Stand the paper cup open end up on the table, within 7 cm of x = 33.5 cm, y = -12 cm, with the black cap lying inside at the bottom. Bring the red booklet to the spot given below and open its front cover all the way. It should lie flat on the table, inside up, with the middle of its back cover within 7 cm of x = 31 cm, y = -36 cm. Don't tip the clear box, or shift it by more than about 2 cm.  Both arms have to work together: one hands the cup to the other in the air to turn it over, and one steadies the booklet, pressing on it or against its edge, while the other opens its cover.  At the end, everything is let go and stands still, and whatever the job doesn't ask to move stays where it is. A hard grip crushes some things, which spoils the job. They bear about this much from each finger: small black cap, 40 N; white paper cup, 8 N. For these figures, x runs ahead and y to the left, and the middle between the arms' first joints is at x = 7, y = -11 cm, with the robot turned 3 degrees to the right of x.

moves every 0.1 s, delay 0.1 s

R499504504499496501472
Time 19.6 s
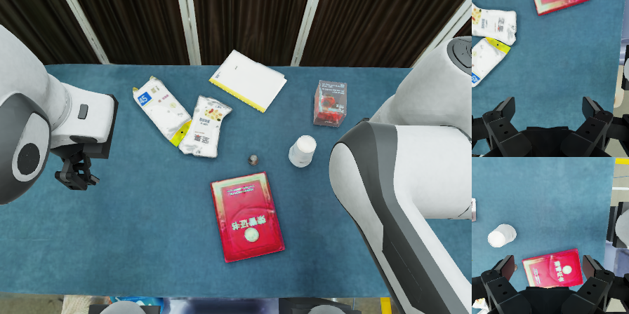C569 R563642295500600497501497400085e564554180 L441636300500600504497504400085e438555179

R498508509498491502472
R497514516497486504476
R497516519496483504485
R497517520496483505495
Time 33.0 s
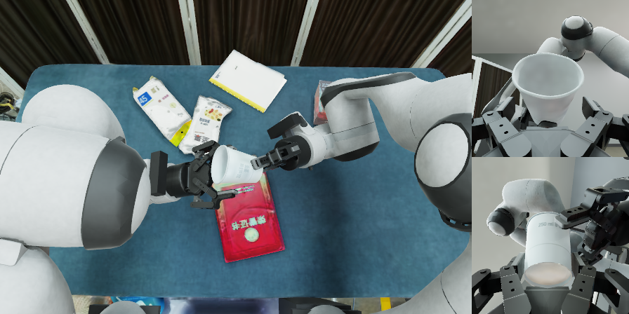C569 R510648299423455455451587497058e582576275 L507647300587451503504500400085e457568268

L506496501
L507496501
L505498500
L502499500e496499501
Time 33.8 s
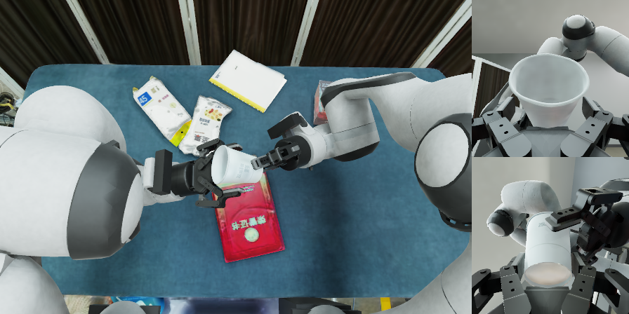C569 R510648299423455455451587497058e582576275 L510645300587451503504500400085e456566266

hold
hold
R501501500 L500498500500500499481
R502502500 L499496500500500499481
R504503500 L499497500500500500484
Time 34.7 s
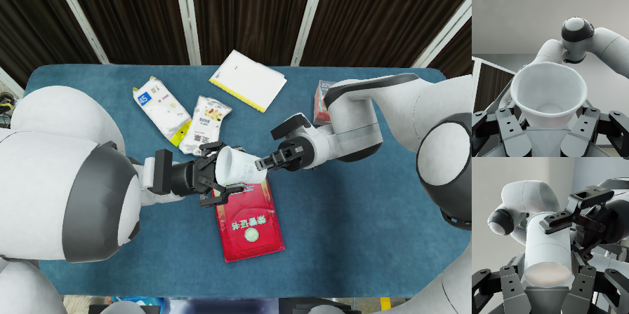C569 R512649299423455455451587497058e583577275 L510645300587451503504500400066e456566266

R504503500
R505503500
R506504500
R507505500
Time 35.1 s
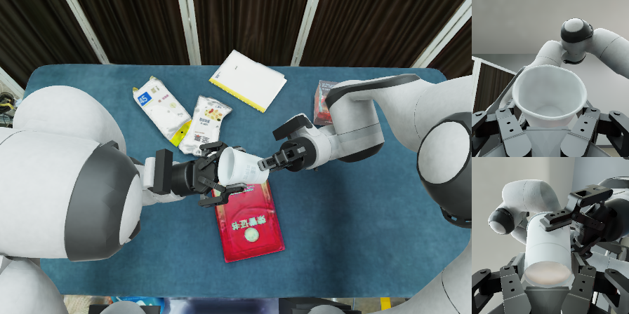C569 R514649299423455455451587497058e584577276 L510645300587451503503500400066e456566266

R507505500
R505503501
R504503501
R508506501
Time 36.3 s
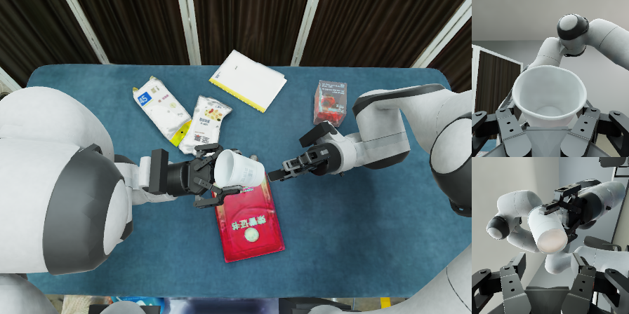C569 R528661304413465465466593489058e590580275 L507650299594467503504500400066e452561259

R498511511489507486500 L491513495499500517500
R498512511489506485500 L492514495499500518500
R498511512489506485500 L491512495500500517500
R498510512489506486500 L491513494500500517500
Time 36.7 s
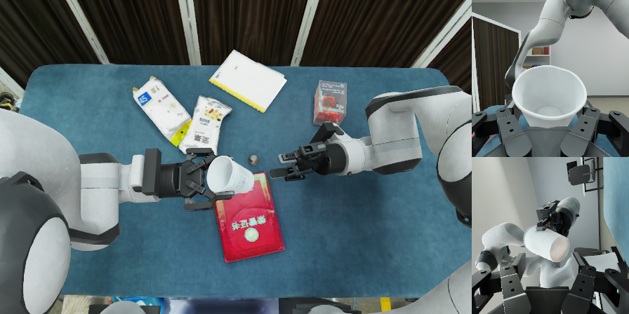C569 R528666308405478477484596477058e587574271 L504655298599489504504500400066e446554248

R499511511489506486500 L491515494499500517500
R499512511489506485500 L492513494499500517500
R499512511489507485500 L491513495499500517500
R499511511489507486500 L490514495499500517500
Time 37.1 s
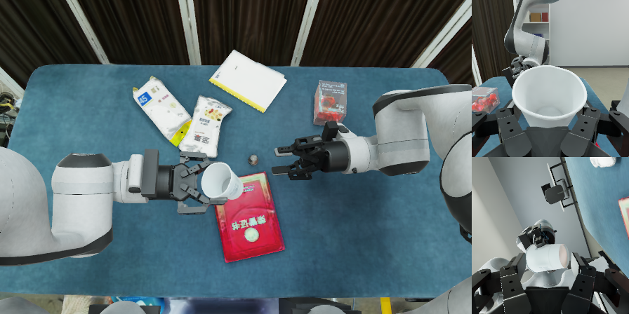C569 R528671312401497487502592462058e583568266 L500662296599515504504501400066e438549235

R499512511489506486500 L491514494499500517500
R499512511489506486500 L492514494499500517500
R499511512489506485500 L491514495500500517500
R500511511489506485500 L491514495500500517500
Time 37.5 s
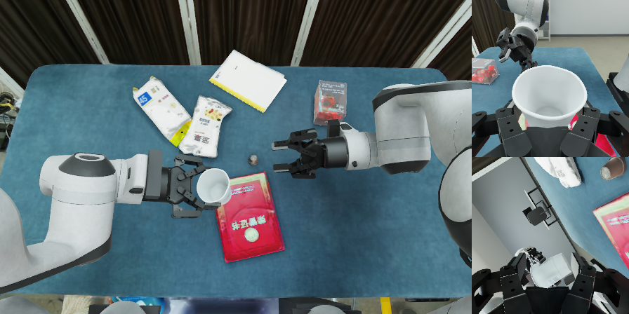C569 R529676317402517495517582446058e578562260 L497668294592539504504501400066e431547223

R500511511489506485500 L491515494499500517500
R500512511489506486500 L491514494499500517500
R500512510490506486500 L491514495499500517500
R500512511489506486500 L490514495499499517500
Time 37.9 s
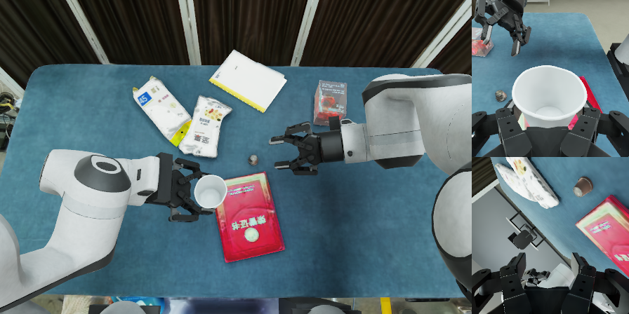C569 R529681321407538499528567432058e573558255 L493675293579561503503500400066e429547217

R500511510489506485500 L490515495499500517500
R500512510489505485500 L490515495500500518500
R501511510489506485500 L490514496500500518500
R501512510489505485500 L491514495499500518500
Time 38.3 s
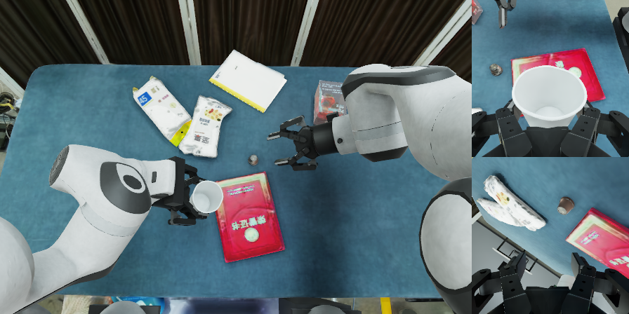C569 R530686326418557499534548419058e569556253 L489681291561579502503501400066e431547215

R501511510489505485500 L490514495499499517500
R500511510489506486500 L488515496500499517500
R501513510489506486500 L488515496500500518500
R499517508488505485500 L488515496499500518500
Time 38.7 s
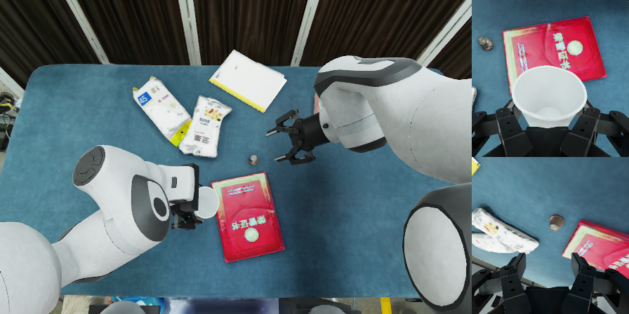C569 R530690330432573495535527410058e565556253 L485687289539592502503501400066e436546215

R497518508488505485500 L489514498499499518500
R497511505494503491500 L492508498500499510500
R497509501497501495500 L495505499500500506500
R498509498497502497500 L495504499500500505500
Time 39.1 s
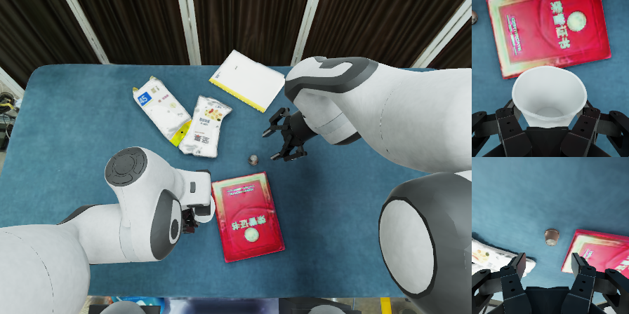C569 R529696332445583489533509406058e562558257 L482692288521598501503500400066e441546217

R495512499496501496500 L495505499500499506500
R494510500497501496500 L497504500500499505500
R497507501498501496500 L496503500500500504500
R498506500498501497500 L496503500500500504500
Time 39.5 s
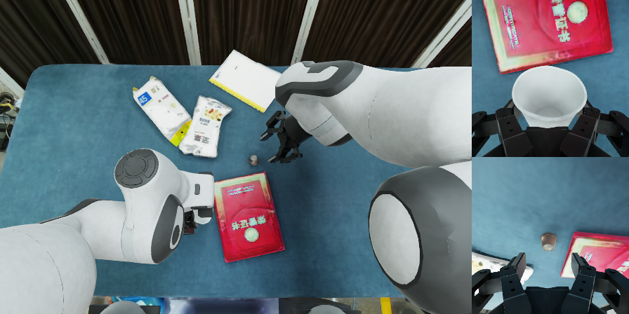C569 R527699331449585486531503405058e560560259 L480694287514599500503500400066e443546218

R497508499498501497500 L497503500500499504500
R497509500498501497500 L497503500500499504500
R498506501 L498502500
R499502501
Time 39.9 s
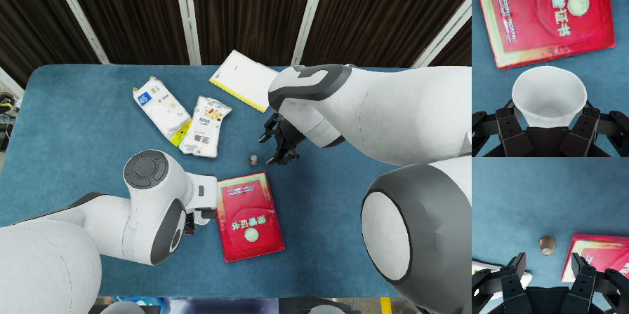C569 R526702331452586485530500404058e559560260 L480695287509600500504500400066e444547219

hold
hold
hold
hold
R497504500500500500484
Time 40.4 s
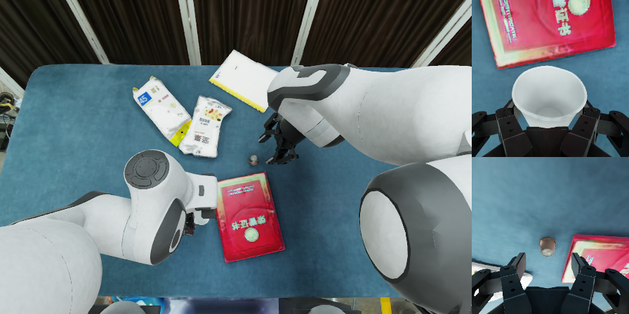C569 R526702331452586485529500404058e559561261 L479695287509600500504500400066e444547219

R495508500500500500484
R492513500500500500488
R491514500
R493510501
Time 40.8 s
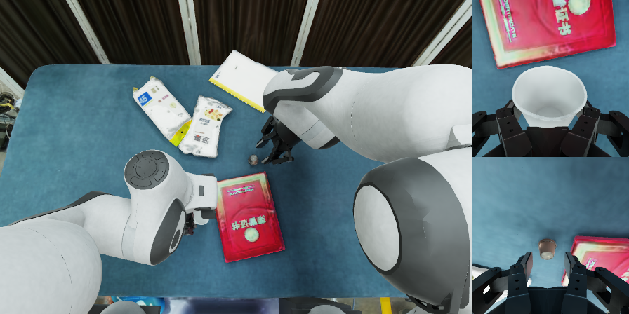C569 R524706330452586484530499405042e558562263 L479695287509600500504500400066e444547219

R495507501
R495506500
R495508499
R496508500
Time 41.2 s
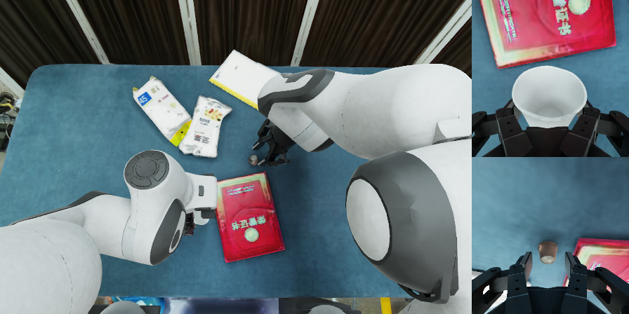C569 R522709330452586484530499405042e557564265 L479695287509600500504500400066e444547219

R496506501
R496506501
R496505500
R498503500
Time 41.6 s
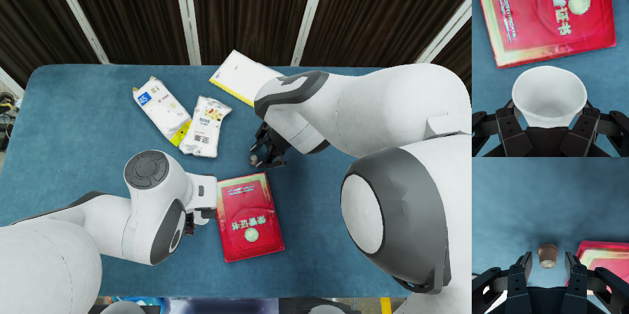C569 R521711329452586484530499405042e557565267 L479695287509600500504500400066e444547219

hold
hold
hold
hold
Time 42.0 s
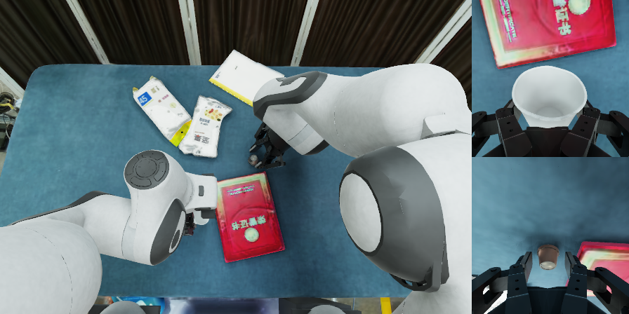C569 R520712329452586484530499405042e557566267 L479695287509600500504500400066e444547219

R500500500500500500470
R500500500500500500470
R500500500500500500473
R500500500500500500482
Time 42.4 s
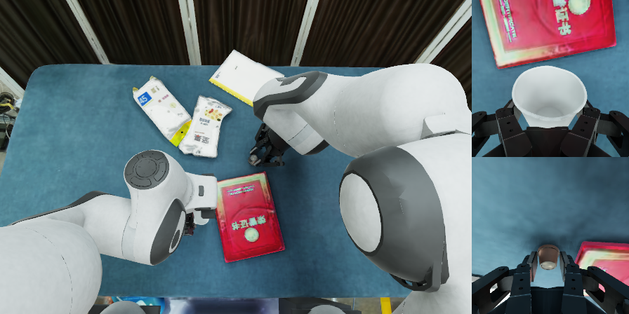C569 R520712330452586485530499405028e557566267 L479695287509600500504500400066e444547219

R500500500500500500487
R500500500500500500487
R500500500500500500487
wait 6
R500492500
R500484500
R495474489499502503490
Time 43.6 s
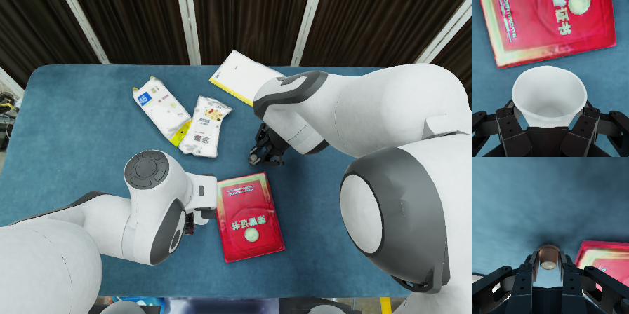C569 R520710330452586485530500404025e557564265 L479695287509600500504500400066e444547219

R490470478499504506490
R487476471499505508490
R485481471499505508490
R486486473499504508490
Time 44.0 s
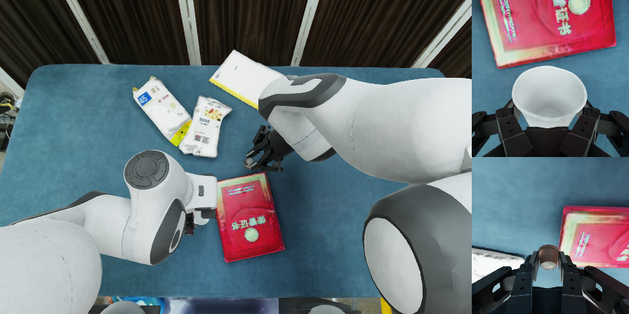C569 R516700321444582486524500403025e558557255 L479695287509600500504500400066e444547219

R486485473499504508490
R486483472499505508490
R486484473499505508490
R485485473499505508490
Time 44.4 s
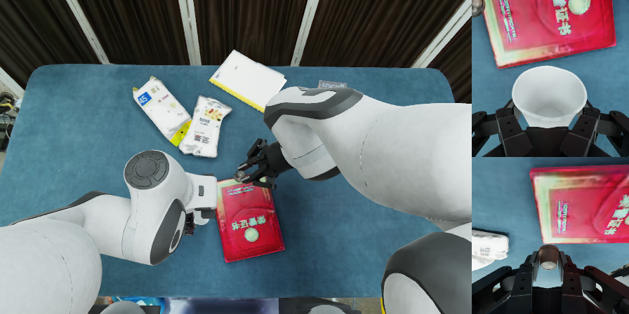C569 R510693310434574489517501402025e558553246 L479695287509600500504500400066e444547219

R485484472499505508490
R486484473499504508490
R486484473499504508490
R485484473499505508490
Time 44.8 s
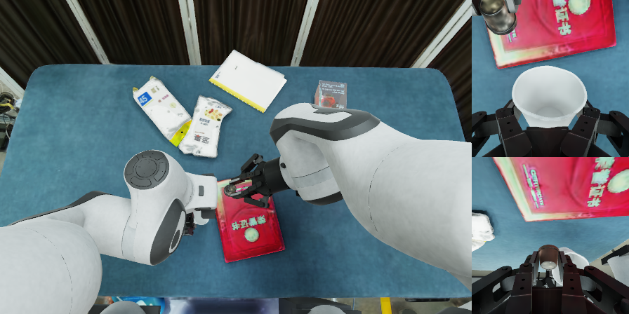C569 R504687298425566492511500401025e558549235 L479695287509600500504500400066e444547219

R485485473500505508490
R479493479500504506490
R476502487500502504490
R480506493
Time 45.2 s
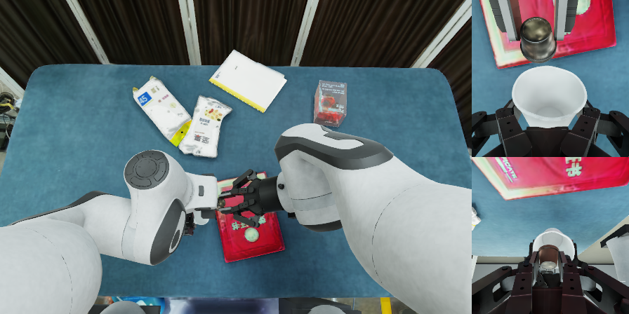C569 R497683288419558496504500400025e557547227 L479695287509600500504500400066e444547219

R485506499
R488505502
R487507500
R490507500
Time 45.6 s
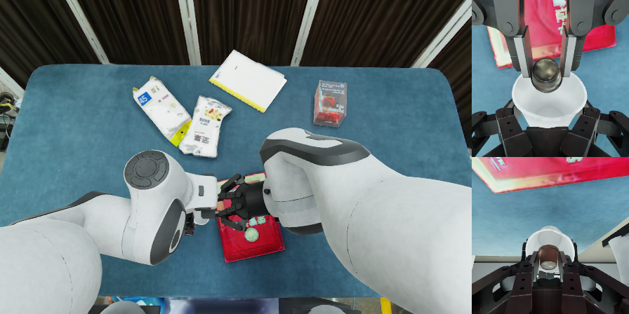C569 R491685287418557496504500400025e556548230 L479695287509600500504500400066e444547219

R493504501
R493504501
R493504500
R492505500
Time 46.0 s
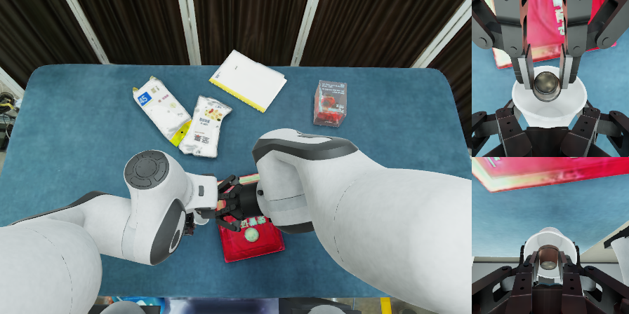C569 R488687287418557496504500400025e554549234 L479695287509600500504500400066e444547219

R493504501
R495502501
R498501500
hold
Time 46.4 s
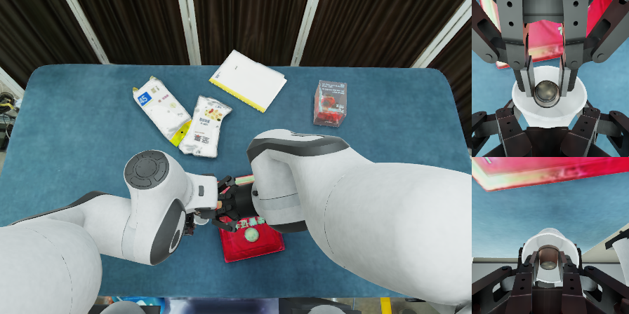C569 R486689287418557496504500400025e554550236 L479695287509600500504500400066e444547219

hold
hold
R499500500500501500514
R499500500500501500507
R500500500500500500507
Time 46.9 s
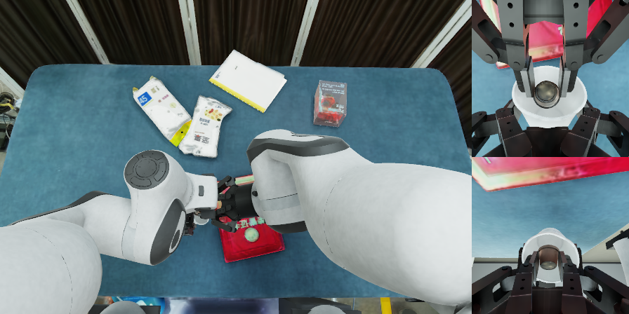C569 R486689287418557497504500400029e554550236 L479695287509600500504500400066e444547219

hold
hold
hold
hold
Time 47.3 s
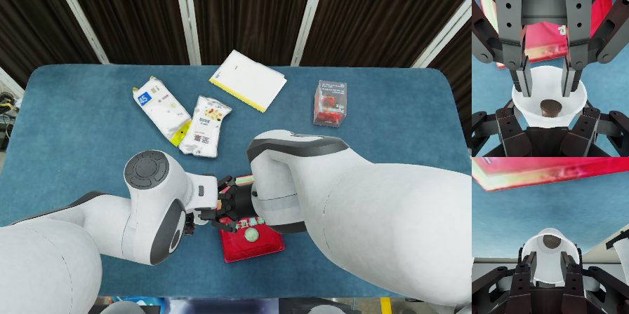C569 R486689287418557497504500400032e554550235 L479695287509600500504500400066e444547219

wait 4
R506495500
R512491500
R522484500
R527482499
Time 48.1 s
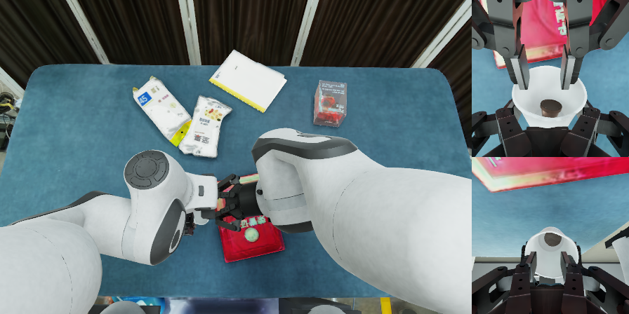C569 R489686288418557497504500400032e555549232 L479695287509600500504500400066e444547219

R530486502503501496500 L502501499500500496500
R530493505506501492500 L503501497500500491500
R529500507509502488500 L505503494500501485500
R529504510511503487500 L506504493501501481500
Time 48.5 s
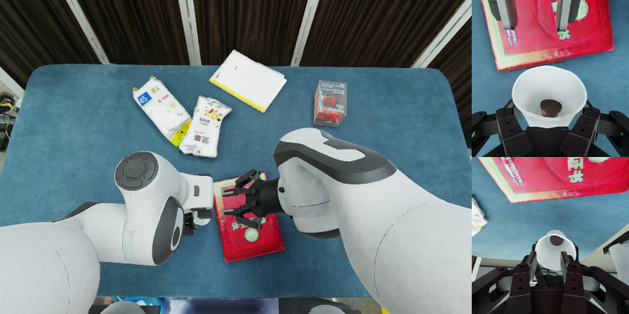C569 R502682290423564502502506400032e558547220 L480695286517599500504500400066e443547219

R530506511513504485500 L508504494501500479500
R529506510512504485500 L508505494501500479500
R529505510512503485500 L509504495501500478500
R529505511512503486500 L508504496501500479500
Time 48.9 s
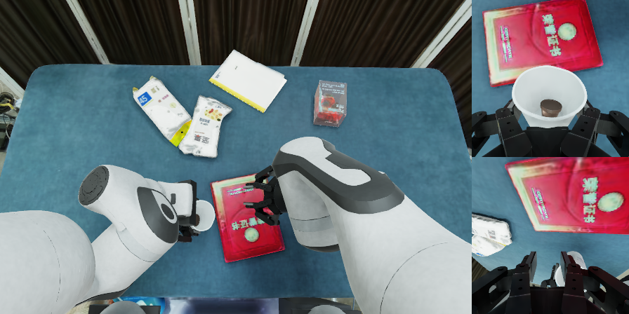C569 R515684295439577518501524403032e558547213 L483697283543590501504500400066e441547223

R529506512513503486500 L507504495501500480500
R529506511513503486500 L506503496501500480500
R529506511512504486500 L506503496501500480500
R530506512512504486500 L505503495501500480500
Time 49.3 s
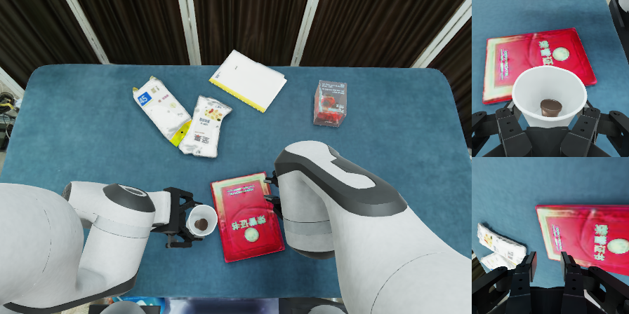C569 R528686300457583536504541409032e557547213 L486698280568573502504500400066e441548230

R524513511511503488500 L505504496501500481500
R519519508509502490500 L505504498501500481500
R511515505505501494500 L503504501501500489500
R505515503502501497500 L501505502501500496500
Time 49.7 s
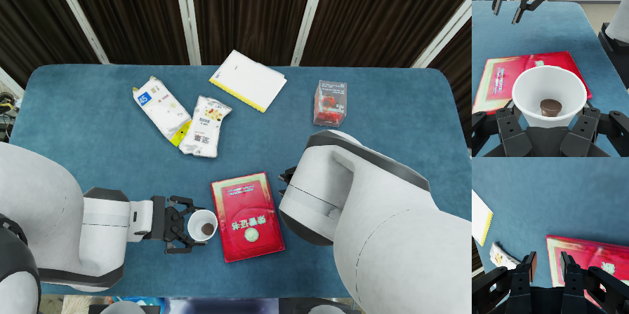C569 R537691304471582548508553415032e555547221 L488699278585553503504499400066e445552244

R498515500 L502504501501500499500
R498517499 L502505500
R502514501 L501507500501500498500
R501510500 L501504503
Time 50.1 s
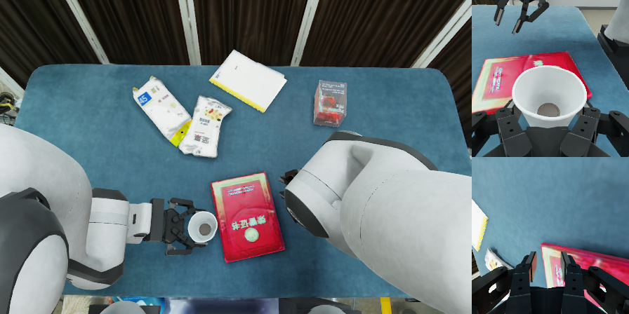C569 R538697305472582549508553416032e556548231 L488701277586551503503499400066e447554249

R499506499 L501502502
R499502499 L500504502
L501506502
L500508502
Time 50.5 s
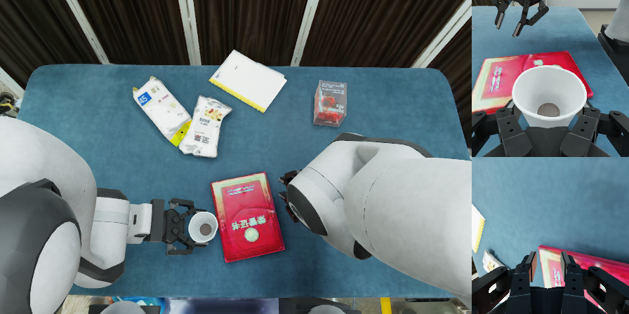C569 R538699305472582549508553416032e558549234 L488703277587550503503500400066e449556252

L501507502
L500507502
L499505502
L500502503
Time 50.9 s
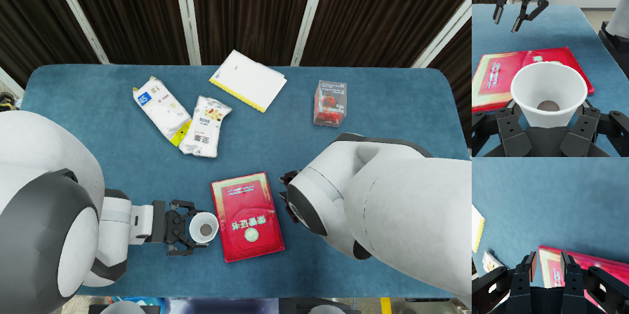C569 R538699305472582549508553416032e558549234 L488705277587550503503499400066e451558255

L500499503
hold
hold
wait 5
R500500500500500500519 L500499500500500499519
